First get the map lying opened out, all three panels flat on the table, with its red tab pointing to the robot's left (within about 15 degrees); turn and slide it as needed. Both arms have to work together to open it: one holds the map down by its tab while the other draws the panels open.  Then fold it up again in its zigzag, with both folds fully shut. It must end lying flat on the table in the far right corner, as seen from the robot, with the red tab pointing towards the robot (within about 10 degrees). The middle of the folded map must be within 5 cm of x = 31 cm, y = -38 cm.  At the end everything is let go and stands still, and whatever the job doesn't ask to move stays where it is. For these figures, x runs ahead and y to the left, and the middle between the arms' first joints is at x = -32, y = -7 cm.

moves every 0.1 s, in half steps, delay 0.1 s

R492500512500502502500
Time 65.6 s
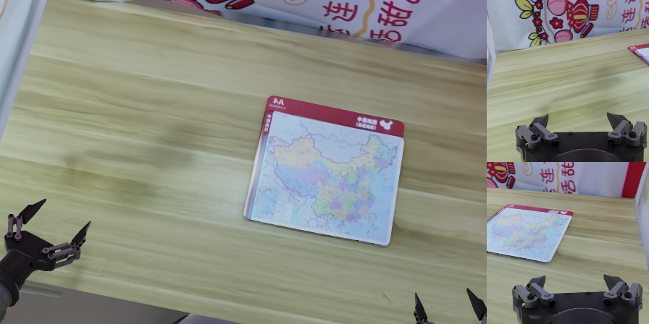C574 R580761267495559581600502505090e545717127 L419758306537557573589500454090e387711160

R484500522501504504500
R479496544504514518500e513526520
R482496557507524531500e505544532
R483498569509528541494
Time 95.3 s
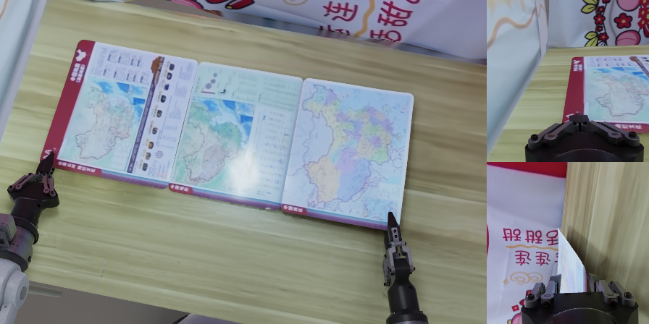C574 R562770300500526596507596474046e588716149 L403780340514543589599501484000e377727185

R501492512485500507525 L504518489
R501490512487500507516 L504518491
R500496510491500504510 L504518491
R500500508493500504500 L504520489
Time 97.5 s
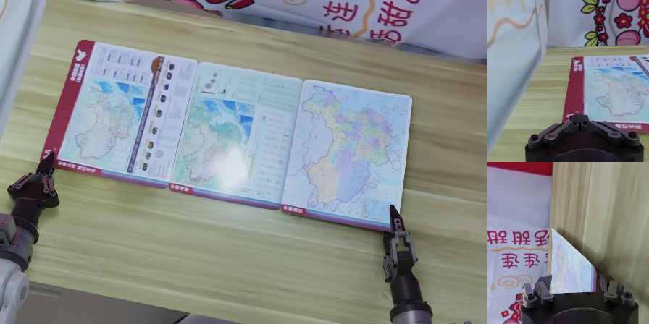C574 R563770302499534594504594466068e591715150 L403780340514543589599501484000e377727185

R500482502521500493481 L504520491
R500484500521500493473 L504520489
R500482500521498493481 L504518489
R500484498519498494473 L504518491
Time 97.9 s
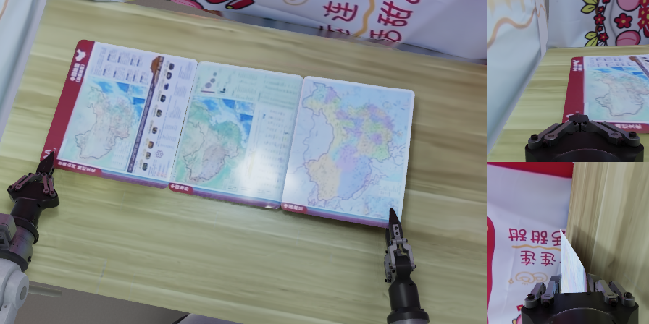C574 R562767302500520598509598480037e588717149 L403780340514543589599501484000e377727185

R502482500521498493481 L504520491
R498480500519498494476 L504520489
R498478502518498496484 L504518489
R491456506513500505494e482510492 L504518491
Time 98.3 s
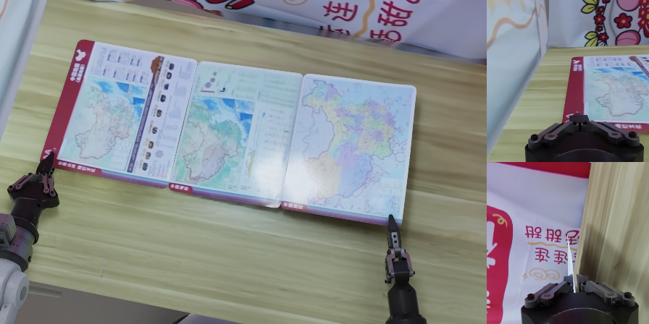C574 R562765301499508600513599493004e585719148 L403780340514544589599501484000e377727185

R485442507508500510500e483502487 L504518491
R467420509507500515500 L504520489
R453414510508500517500 L504520489
R434408515507498515499 L504518491
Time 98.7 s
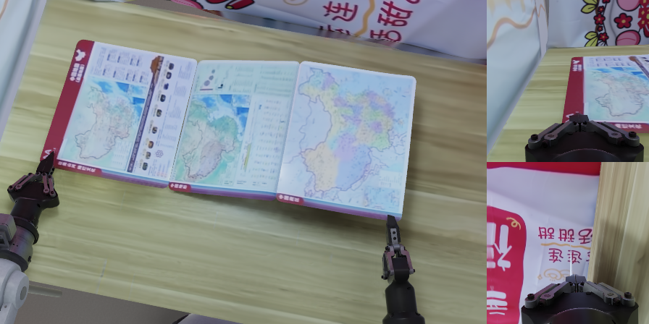C574 R558755302499503600506600497001e582720147 L403780340514544589599501484000e377727185

R424408517505498511500 L504518491
R412410518505494505499 L504518489
R408412518505490503499e481532516 L504518489
R402424520502484502499e480540523 L504518491
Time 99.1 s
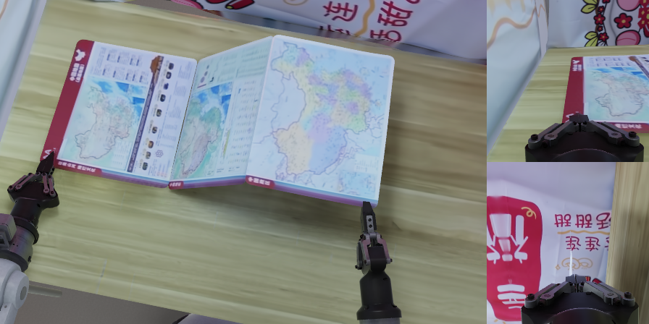C574 R544739306498502600500600498002e580724148 L403780340514544589599501484000e377727185

R398430521504482501499 L504518491
R394444521504482501499 L504518489
R392454522502482502499 L504518489
R388466523502482502499 L504518491
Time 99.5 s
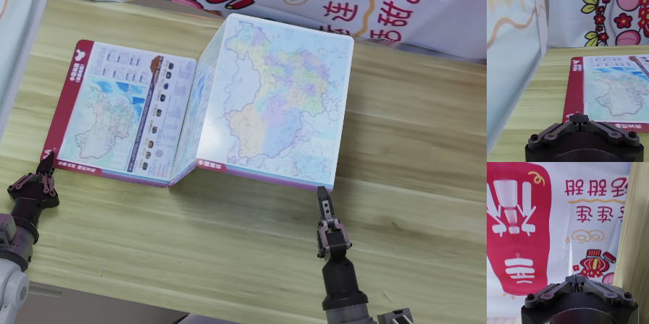C574 R523729310486502599500600498002e575733156 L403780340514544589599501484000e377727185

R386476523502482502499e450562552 L504518491
R388496523502482502499e441558550 L504518489
R390508522502482502499 L504518489
R393524524500482500499 L504518491
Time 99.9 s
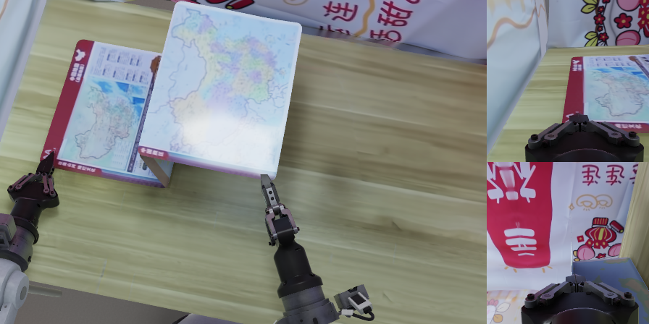C574 R500726315473501596500600499002e566745166 L403780340514544589599501484000e377727185

R395534523500482500499 L504518491
R400542522499482496499e455532545 L504518489
R402546522498482490500e459528548 L504518489
R405554523497482484499 L504520491
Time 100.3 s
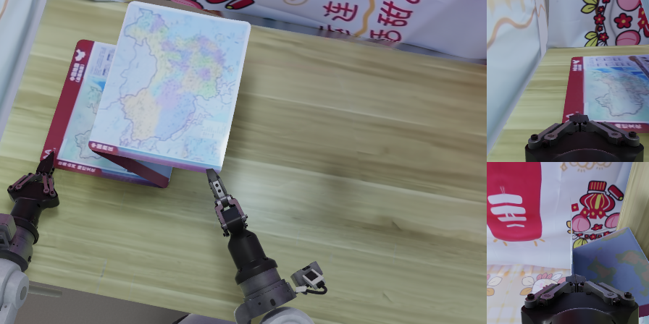C574 R478733319461502592502600499001e558752177 L403780340514544589599501484000e377727185

R407560523495480479500 L504518491
R418572520493480477500 L504518489
R430580518493480479499 L504518489
R452582513494486483499 L504518491
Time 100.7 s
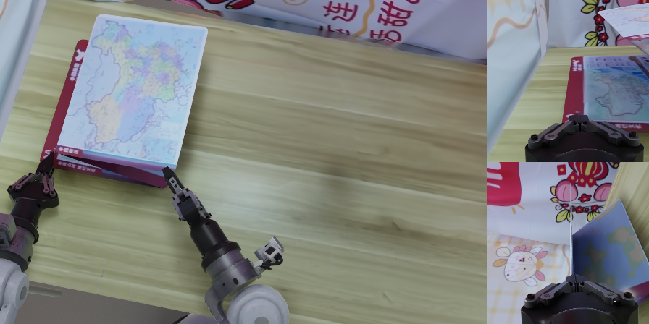C574 R459746323448512585516599496002e554756189 L403780340514544589599501484000e377727185

R472578510495492489499e510500535 L504518491
R485568507498496492499e514498526 L502518489
R493562506499500494500 L502518489
R501548506 L502518491
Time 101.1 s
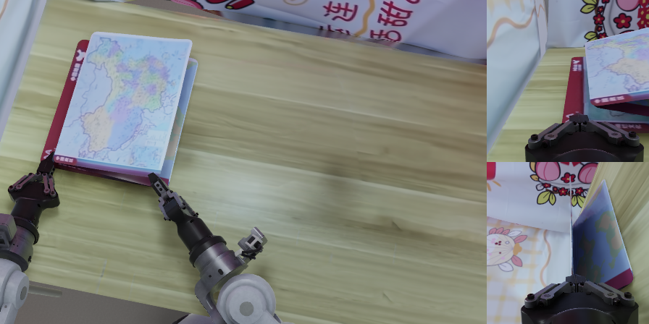C574 R452761324444518581523597494001e555756196 L403780339515544589599500484000e377727185

R503532505501502496500 L500520492
R505514505e510498510 L500520490
R505500505e512498510 L500518490
R506494507 L500518490
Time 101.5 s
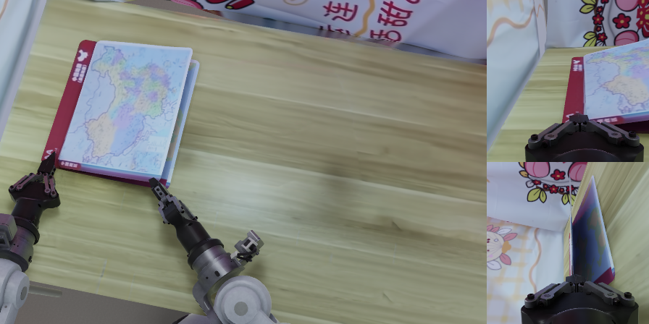C574 R452768324445520581525597493001e555756196 L403780339515544589599500483000e377727185

R508494507 L498518490
R508494507 L498518490
R507494505 L500518490
R505494505 L498518490
R505496505 L498518490
R505496505 L498518490
R505496505 L498518490
R505498503 L498518490
R505498503 L498518490
R502498502 L498518490
L498520490
L498520490
L498518490
L498518490
L498508492
L497496495
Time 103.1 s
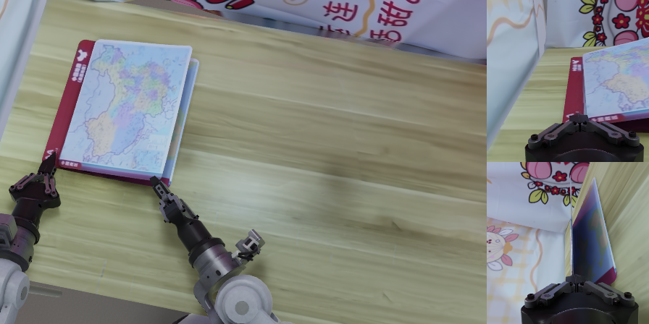C574 R453767324446519582525597494001e556756197 L404780339515544589599500483000e377727185

R508500490 L502480498
R516500480e531490491 L509464504
R532500460e545484472 L531452503502500498514
R539498444498498502500 L546450496501500496505
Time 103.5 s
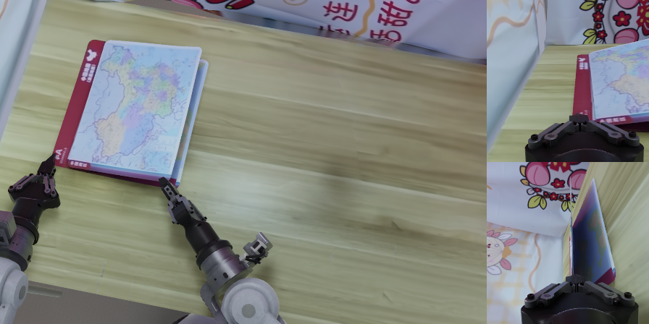C574 R458767323447520583526596494001e560755194 L405777338514547587599499484001e377727185

R554498431 L556456484493496479507
R563498425498500502500 L558462477484494465500
R567498424 L552460474480490457514
R565498422498500502500 L547460473479488451512e513506493
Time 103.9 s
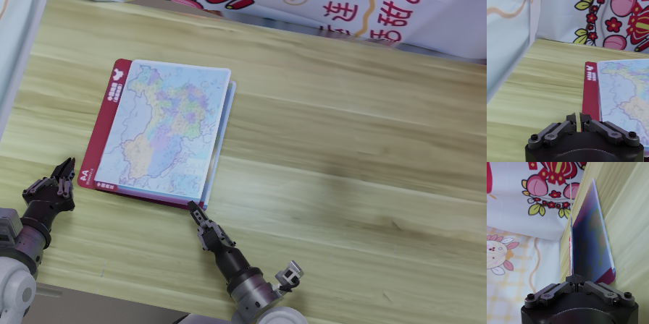C574 R472767310448520583526596493001e572747182 L415772333521554582597479489009e381729183

R567498422e549438415 L545466472479490449518e501496494
R567498422498500502500e545432418 L540476467477494452513
R566500426498502502500 L539480465476494448519
R564500428 L538480467478496448513e466468495
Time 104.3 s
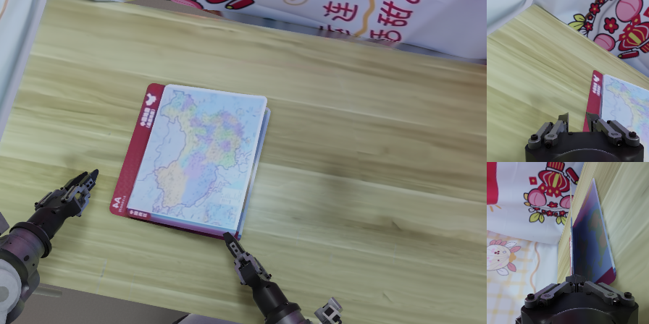C574 R488767296450519584525597493001e584734167 L426768325538557573582442503030e384730181

R546500441498500502500 L533494462475500452518e448454497
R535500453 L532504460473500451513
R519500465 L532510460473502453518
R515500474e508474482 L534516460474504455512e444448515
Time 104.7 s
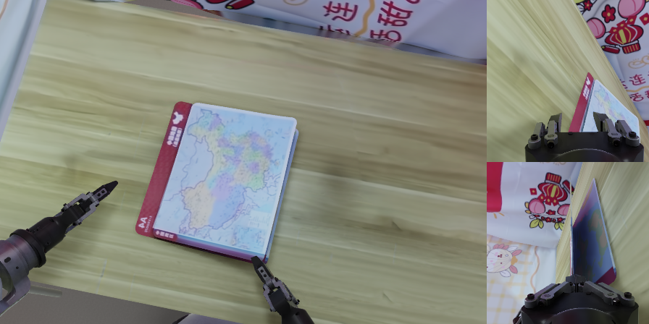C574 R499767286451519585525596493001e593721160 L436766316560551562553417517052e378724181

R504500483494502501514e501486485 L533526464480504467511e450454515
R497502488488502503512 L528536469485502481506
R490502492484500503526 L522528479494500491500
R489502496482500504519 L514520491e472472514
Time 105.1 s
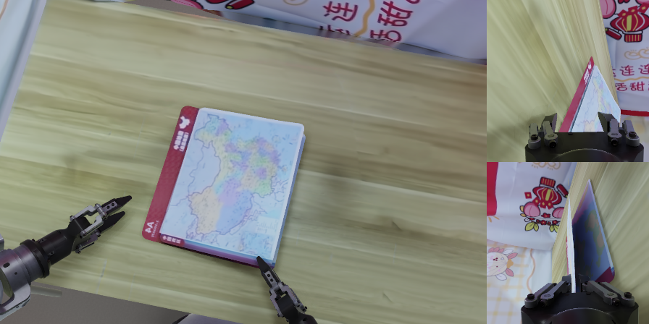C574 R502768284453524585525596487014e595718158 L442771309571544554535410527065e370717182

R487500499482502504529 L512514497e456462524
R488500501484500503520 L509518494
R485500499482500504529 L505510497
R485502497482500504520 L500508498e465466526
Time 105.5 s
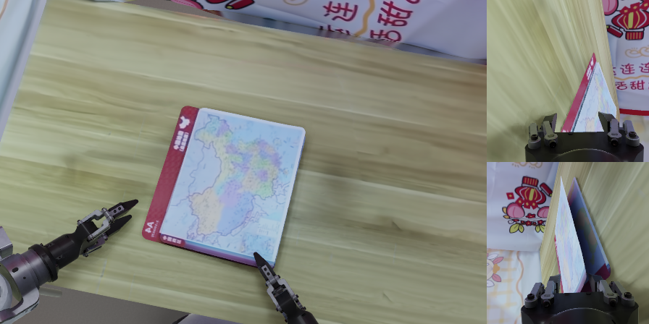C574 R502770284455535582525593474048e595718159 L445773308572543555533410526065e365712185

R486508491483500506513 L498508498e454454535
R491520488482498504500 L497508497
R498512480488498503500 L497508497
R506500472e509472484 L497508497e473468526
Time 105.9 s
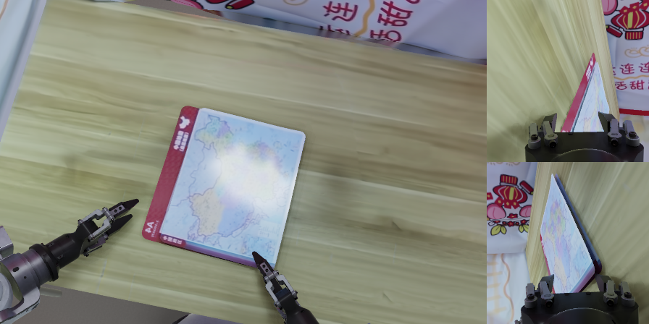C574 R502772283455544578523590463065e596717159 L445773309572542555533409526065e360707189

R509500465e512462479 L498508498e463456537
R508500463 L499508496
R517496466498504502500 L497508497
R526492468498510502500 L497508497e480476523
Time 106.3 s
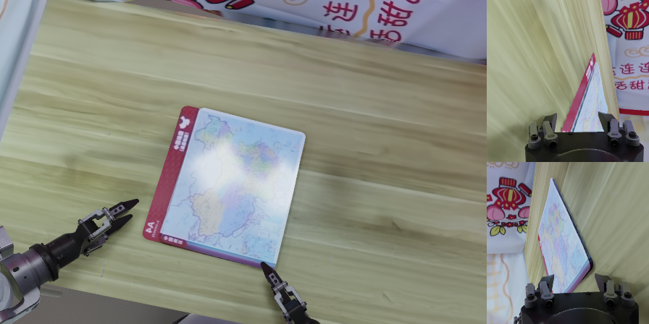C574 R506772277456544578523590462065e599710157 L445773309572542555534409526065e357703193

R548488465498518502500 L497508497e477470528
R569486462498526502500 L497508497
R587490458497532503500 L497508497
R599490457497536505500e503420467 L498508498
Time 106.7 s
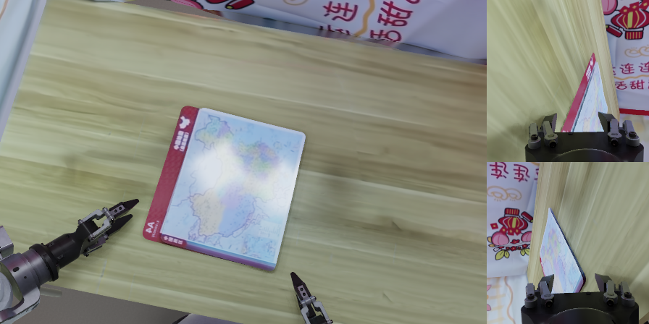C574 R520769272470543585516590460065e602697153 L445773309572542555534409526065e355700195

R602494459497534503500e489428459 L498506498e486480520
R606496462497534503500 L497508497e484478522
R590496470498526502500 L497508497
R572500474498518500500e472456459 L497506497
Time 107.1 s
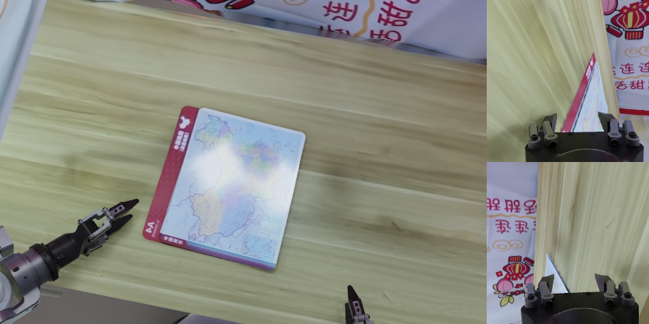C574 R542766266492543590504590457065e602682147 L445773309572542555534409526065e353698197

R551504480498510500500e468468458 L497506497
R536504486 L498506498
R514502491 L498506498e489486517
R502504491 L498506498e489486517
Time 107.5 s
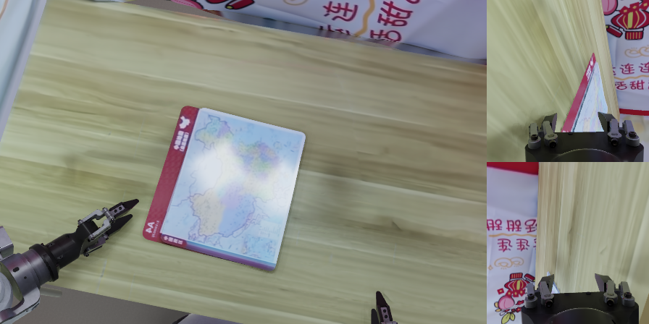C574 R552766263498543590502590457065e599675143 L445774309572543555534409526064e353698197

R497504495 L498506498
R497504495 L498506498
R497504495 L498506498
R495506495 L498506498
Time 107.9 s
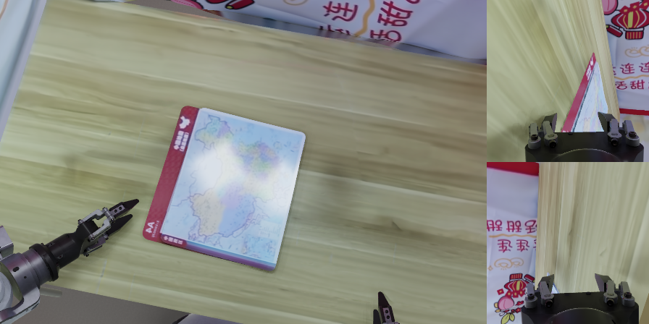C574 R553766263498543590502590457065e599675143 L445774309572543555534410526064e353697198

R497504497 L498506498
L498506498
L498506498
L498506498
L498506498
L498506498
L498506498
L505504497
L514502497
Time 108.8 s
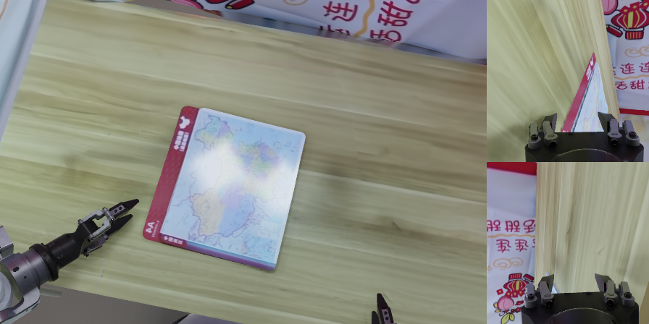C574 R552766262497544590501590456065e599675142 L445774309572543555534410526064e353697198

L521502495
L525502494
L525504494
L525504492
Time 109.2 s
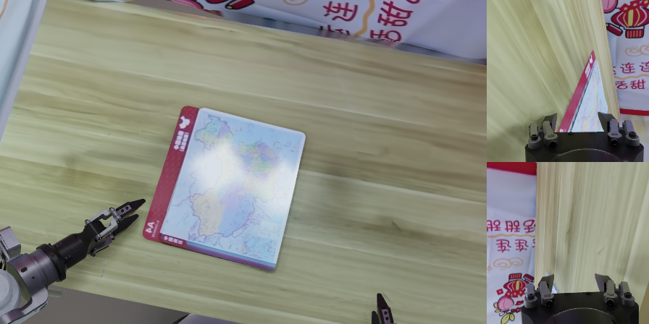C574 R552766262497544590501590456065e599675142 L448774309571543555534410526064e353698199

L525502490
L524502487
L526502480498504500500
L529500475
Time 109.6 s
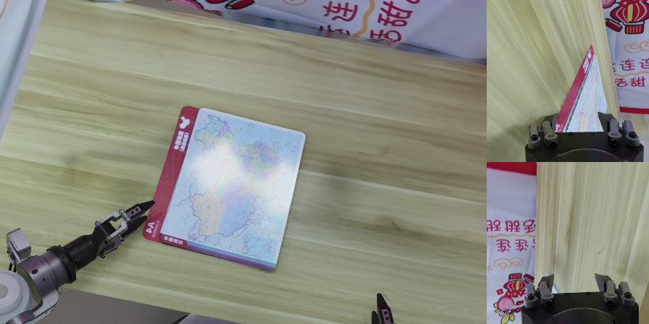C574 R552766262497544590501590456065e599675142 L453774307571543555534410526064e353700199

L538498469498504500500
L547496463498506498500
L557496461500508498500
L500500500500500500500
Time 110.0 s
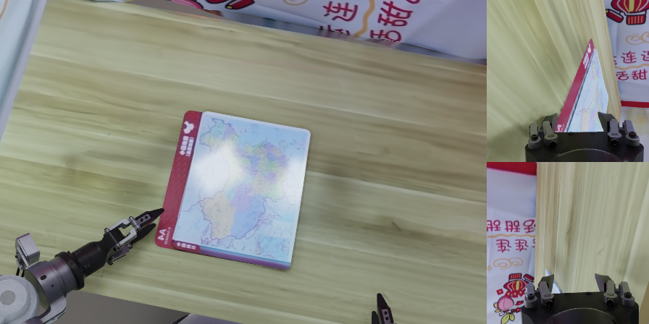C574 R552766262497544590501590456065e599675142 L458774303572544553536410525064e354700198

L500500500500500500500
L494502511505498505500
L507500496
L493500504
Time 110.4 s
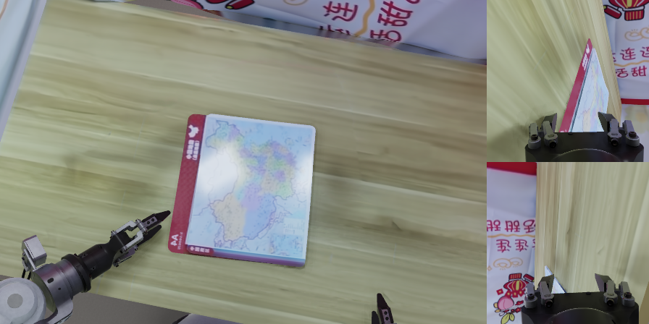C574 R552766262497544590501590456065e599675142 L459774303572544553536410525064e354701199

L493500504
L495500503e500500498
L495500503e502500498
L495500503
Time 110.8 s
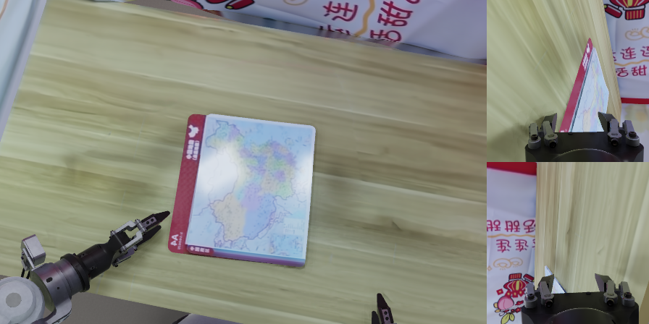C574 R552766262497544590501590456065e599675142 L459774303573544553536410525064e354701198

L497500503
L497500505
L497500503
hold
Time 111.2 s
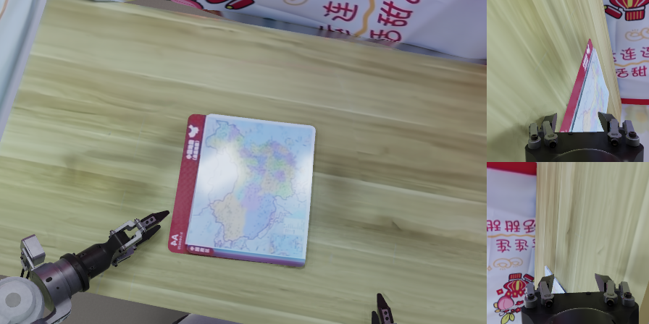C574 R552766262497544590501590456065e599675142 L459774303573544553536410525064e354701198

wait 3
L504502501
L510502500498498498500
L518504496
L523504491
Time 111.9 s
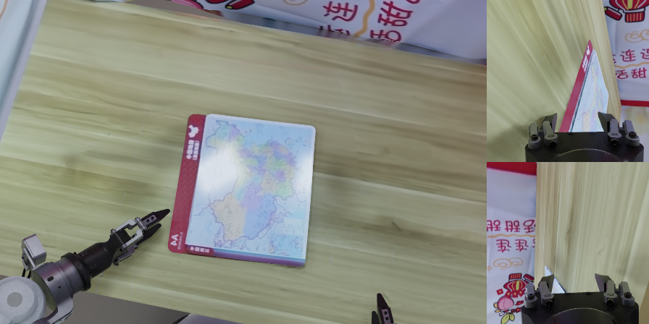C574 R552766262497544590501590456065e599675142 L459774304572544554536410525064e354702199

L526502486
L529502483498502498500
L534500478497504497500
L537498473
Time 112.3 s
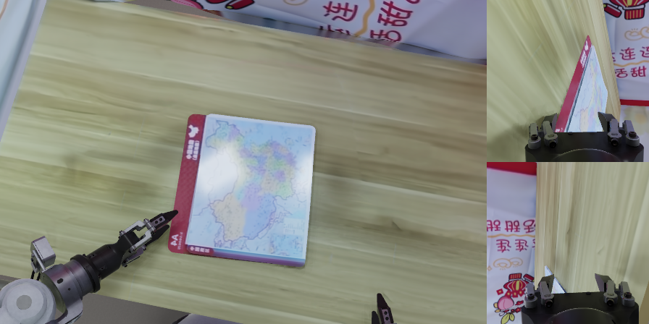C574 R552766262497544590501590456065e599675142 L463774303572544554535410526064e355704199

L546498469498506498500
L556496465498508498500
L564496463500508498500
L568496464500508498500
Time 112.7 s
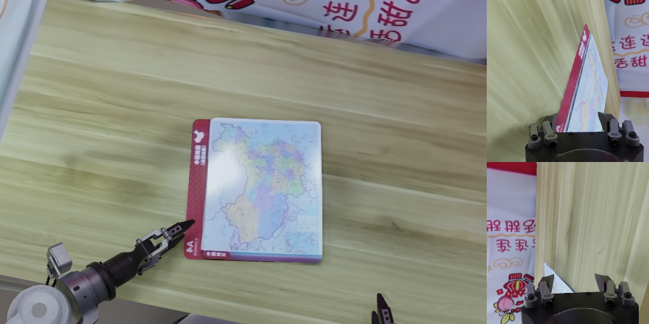C574 R552766262497544590501590456065e599675142 L472774298574544551536410525064e357708199

L570496466498508498500
L571496470498508498500e530548497
L574496471500508498500e536552496
L574496473500508498500
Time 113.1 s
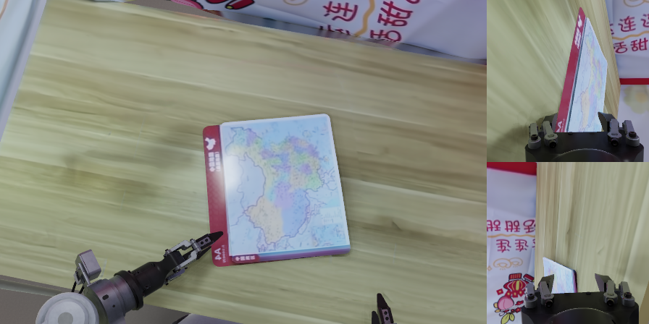C574 R552766262497544590501590456065e599675142 L485774292576544548538410523064e362716199

L572496476500508498500
L573496478500508498500
L572496482499508496500
L573496486500508498500
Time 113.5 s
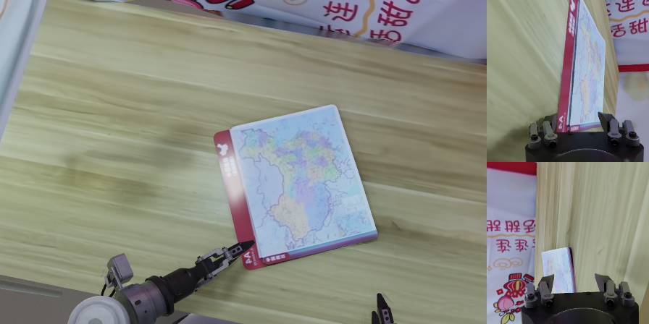C574 R552766262497544590501590456065e599675142 L499774288578544544538410521064e369727200

L572496490500508498500
L572496492500508498500
L571496497500508498500e562554511
L573496498500508498500e564552512
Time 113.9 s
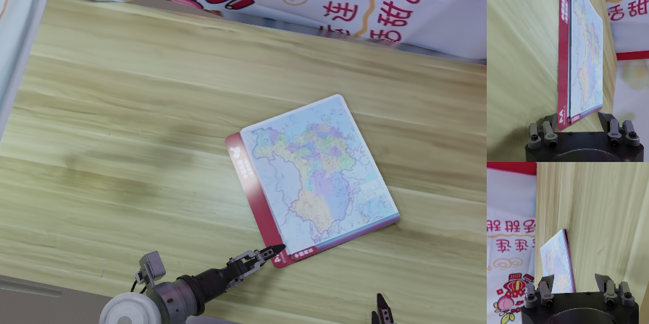C574 R552766262497544590501590456065e599675142 L513774286580544540539410520065e379737204

L572496502500508498500
L570496503500508500500
L567498506502506500500
L565496506502506498500
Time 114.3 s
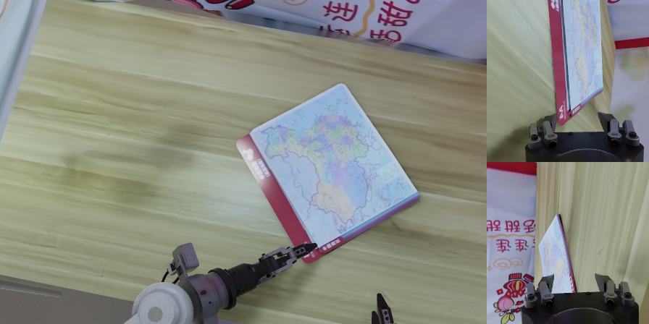C574 R552766262497544590501590456065e599675142 L526774287582544536540410518065e391746208

L553496507500506498500
L543498509500506500500
L524498505
L509498502
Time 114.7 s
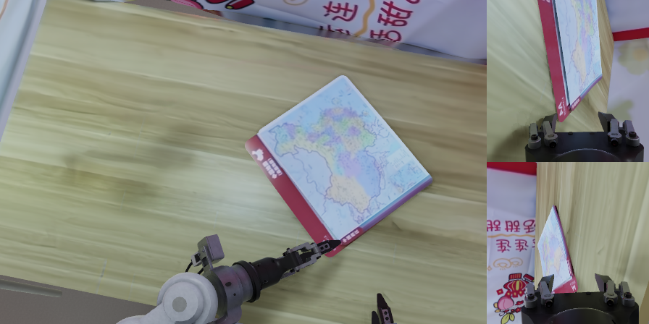C574 R552766262497544590501590456065e599675142 L536774288584544533541410517065e399751212

L504496499
L504496499
L502496500
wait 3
L502500502
L502502502
L510502508
L516502515500502500500
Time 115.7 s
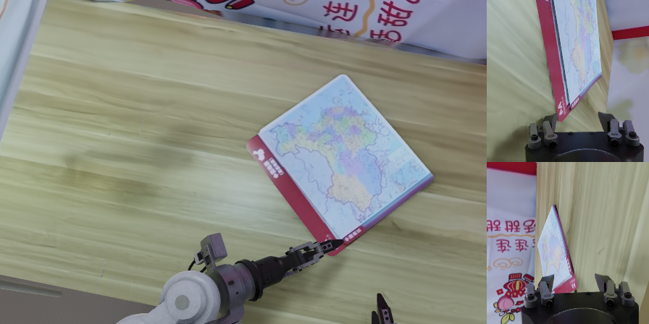C574 R552766262497544590501590456065e599675142 L537774288584544532541410517065e401752214

L526500523
L533498530500504500500
L547498526500506500500e533514556
L557500526502504500500e536512562
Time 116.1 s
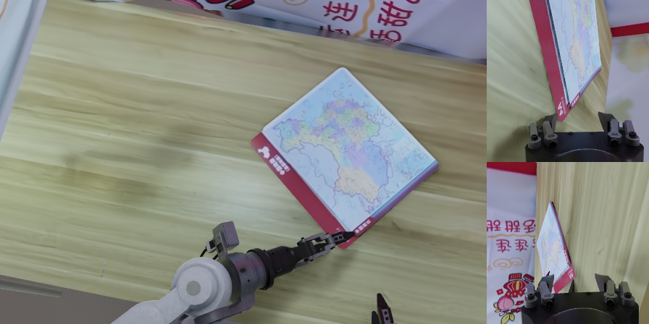C574 R552766262497544590501590456065e599675142 L543774292585544530541410516065e406754219

L562500523502506500500
L562500521500506500500
L559500528500506500500
L559500528500506500500e538498571
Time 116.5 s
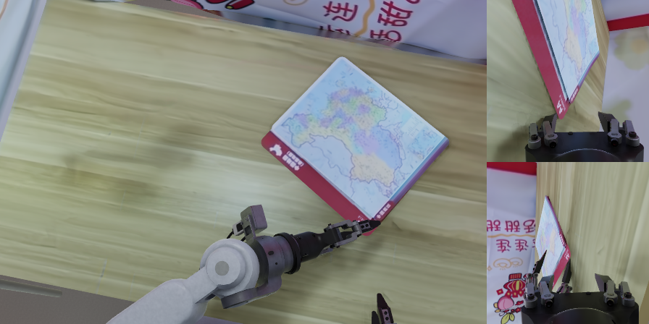C574 R552766262497544590501590456065e599675142 L556774297586544526541410514065e415756231

L558500532500504500500e532494579
L557500534502506502500
L557500536502506500500
L555500537500506500500
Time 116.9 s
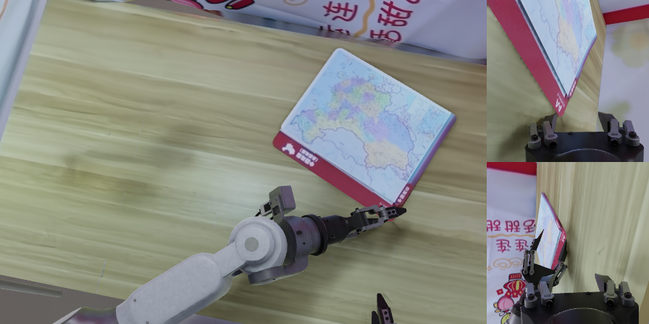C574 R552766262497544590501590456065e599675142 L568774302587544522542410512065e424755244

L554500539500506500500e533478577
L553500544500506500500e527470586
L540500540
L532500532502502502500
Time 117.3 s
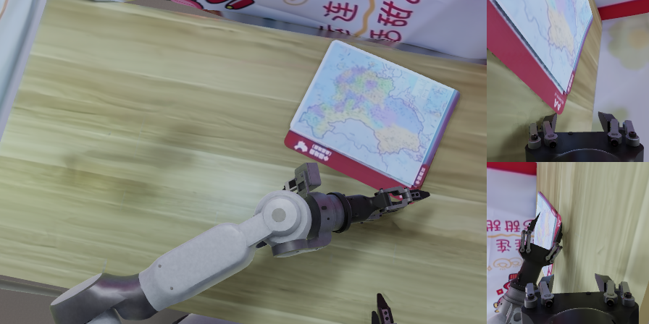C574 R552766262497544590501590456065e599675142 L579774310588544518542410510065e431751257

L516496507e500482537
L499496494e479484533
L483486498
L476476503
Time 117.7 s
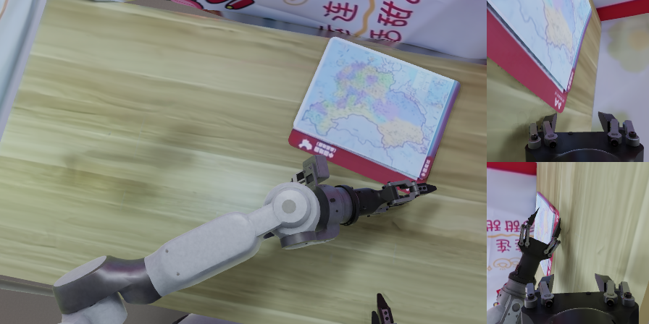C574 R552766262497544590501590456065e599675142 L581774311588544517543410510065e431748263

L457468526502496498500
L442464542502492498500e443484521
L423470560502488498500e434482519
L418470572504488499500
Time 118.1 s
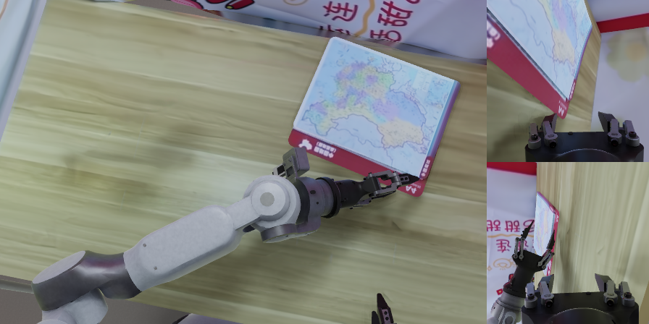C574 R552766262497544590501590456065e599675142 L570770317587545520543411512065e423747265

L415476580502486498500
L417482580502484498500
L418488582502484498500
L420488583502484498500
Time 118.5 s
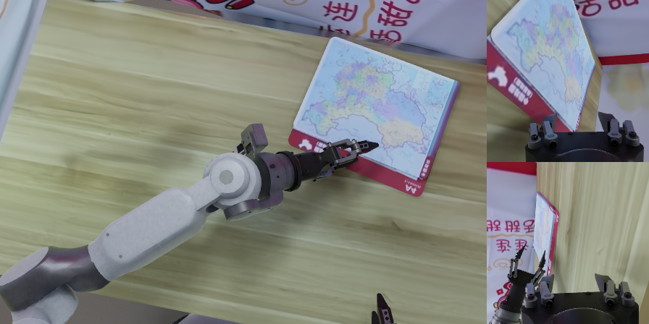C574 R552766262497544590501590456065e599675142 L553767333584545529542411516065e412744266

L420492590502484498500e474496492
L422498591500484498500e480498492
L426502592500484500500
L431504593502484500500
